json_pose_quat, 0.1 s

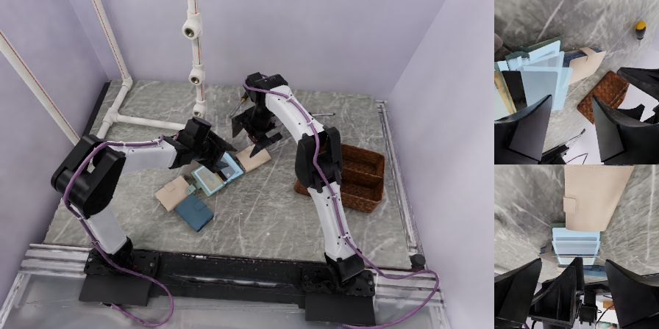R 390 -14 104, 1 17 -98, -73 -67 -13, 88. L 352 38 81, 54 -41 -73, 59 -43 68, 56. Camera -180 -46 910, 52 2 -85, 7 -100 2
{"right": {"position": [0.390, -0.014, 0.104], "rotation": [0.082, -0.914, 0.395, 0.029], "gripper": 0.088}, "left": {"position": [0.352, 0.038, 0.081], "rotation": [0.328, 0.830, 0.422, 0.161], "gripper": 0.056}}

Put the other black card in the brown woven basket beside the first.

{"right": {"position": [0.396, -0.016, 0.107], "rotation": [0.091, -0.912, 0.399, 0.024]}, "left": {"position": [0.361, 0.036, 0.066], "rotation": [0.332, 0.824, 0.427, 0.170]}}
